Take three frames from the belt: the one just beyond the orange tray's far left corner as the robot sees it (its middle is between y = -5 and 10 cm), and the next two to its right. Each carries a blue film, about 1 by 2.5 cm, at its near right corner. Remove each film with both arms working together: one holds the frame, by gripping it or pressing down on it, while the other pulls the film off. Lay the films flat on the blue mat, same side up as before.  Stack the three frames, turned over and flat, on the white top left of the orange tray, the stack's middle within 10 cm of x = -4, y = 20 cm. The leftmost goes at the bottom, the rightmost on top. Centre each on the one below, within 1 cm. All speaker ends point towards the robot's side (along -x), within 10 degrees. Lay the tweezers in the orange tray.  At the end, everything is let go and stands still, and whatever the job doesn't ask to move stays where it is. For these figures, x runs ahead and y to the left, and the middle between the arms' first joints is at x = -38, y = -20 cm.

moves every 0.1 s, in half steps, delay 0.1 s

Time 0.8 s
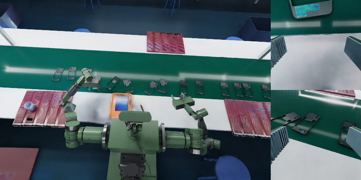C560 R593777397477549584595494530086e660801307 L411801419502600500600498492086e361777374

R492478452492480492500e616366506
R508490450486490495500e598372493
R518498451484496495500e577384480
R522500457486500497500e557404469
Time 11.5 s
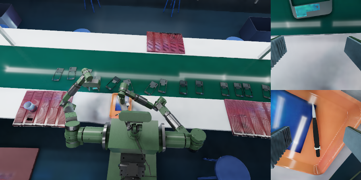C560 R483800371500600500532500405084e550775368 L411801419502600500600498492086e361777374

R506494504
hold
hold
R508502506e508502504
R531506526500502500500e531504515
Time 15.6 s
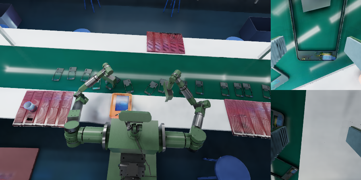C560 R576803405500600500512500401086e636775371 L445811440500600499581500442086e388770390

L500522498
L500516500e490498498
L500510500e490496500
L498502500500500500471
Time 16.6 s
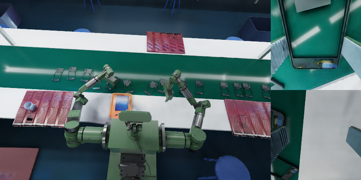C560 R576803405500600500512500401086e636775371 L446814439500600499581500442074e388770390

L521462487500510500490
L543460476500522500490
L553458471502526500490
L553456471502524500490
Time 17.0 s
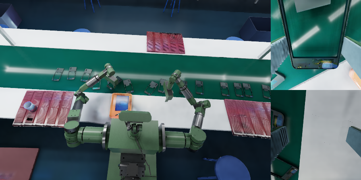C560 R576803405500600500512500401086e636775371 L452805436500600500574500433074e391767392

L553456471500524500490
L551456471500526500490
L553456469500526500490
L553456469500524500490
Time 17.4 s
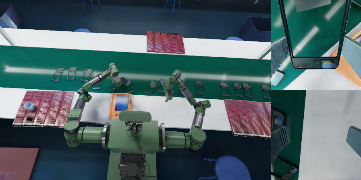C560 R576803405500600500512500401086e636775371 L463796429500600500560500420074e398763395

L531474482500514500490
L510492496
hold
hold
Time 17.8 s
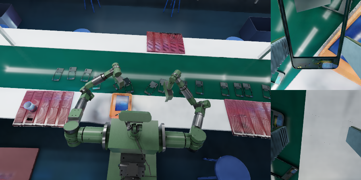C560 R576803405500600500512500401086e636775371 L467793427500600500555500416074e404761396

L522510491500506500490e518508499
L584534464498520500490e570524495
L655556426496538502490e629540484
L699558392498548500490e669546468
L704544376500550498490e674538451
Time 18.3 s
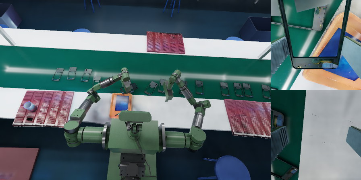C560 R576803405500600500512500401086e636775371 L488801417498600499538499408074e420766393

L674524381502544496490e650526447
L612508418502528496490e596512461
L544502466500510498490e539502484
L508500494
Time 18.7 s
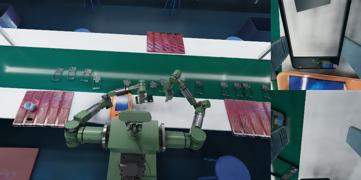C560 R576803405500600500512500401086e636775371 L519805397501600500512500401074e445771385

hold
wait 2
L500512500
L500524500
L500528500
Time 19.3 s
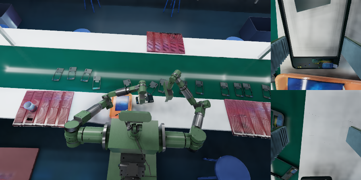C560 R576803405500600500512500401086e636775371 L519808397501600499513499401074e446772385

L500524500
L500522500
L500516500
L500510500e507516488
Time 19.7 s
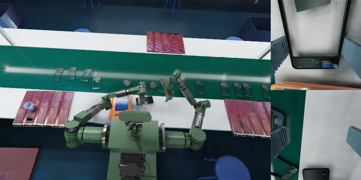C560 R576803405500600500512500401086e636775371 L519812397500600499513499401074e445774384

L500504500500500500514e509514488
L500502498500500500513
L500500498500502500507
hold
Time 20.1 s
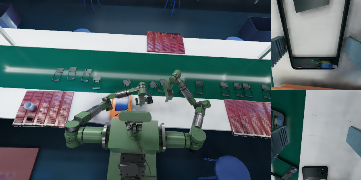C560 R576803405500600500512500401086e636775371 L518813397500600500513500401086e445776382

hold
hold
L500486500
L500472500
L485468487500500500460
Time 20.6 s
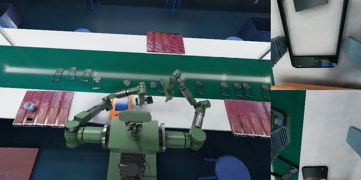C560 R576803405500600500512500401086e636775371 L518811397500600500512500401086e445776383

L471470473500500500460
L466470470500500500460
L464474470500500500470
L479484481500456500482e486500507
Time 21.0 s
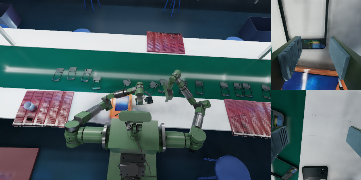C560 R576803405500600500512500401086e636775371 L512804391500600500512500401029e444776383

L494496496500410500493e498502500
L500500502500400500500
L500500500500398500500
L502500498500398500500e509510490
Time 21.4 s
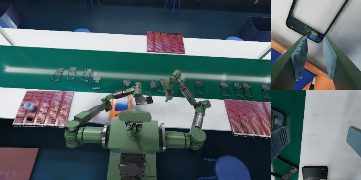C560 R576803405500600500512500401086e636775371 L511803391500600500576500435023e444779381

L502502496500400500500e504502498
L500500500500400500500
L500500500500398500500
L502500498500444500500e506506492
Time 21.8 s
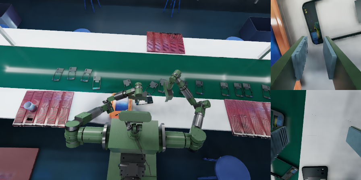C560 R576803405500600500512500401086e636775371 L511803391499600500600501508023e447781378

L502500496498490498500e492494508
hold
hold
hold
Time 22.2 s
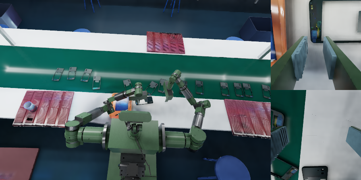C560 R576803405500600500512500401086e631776373 L511803390500600499599500513023e448782377

hold
R458504500e467502514
R364514495e392506541
R291518478e334504552
R322512471e356500537
R417504484e433498513
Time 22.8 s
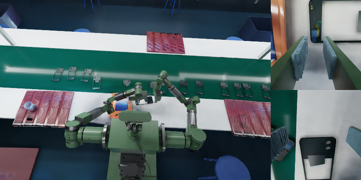C560 R548806402500600500512500401086e616776378 L511803390500600499599500513023e448782377

R484500497
hold
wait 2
R500508500 L500504502
R500514502 L500508502
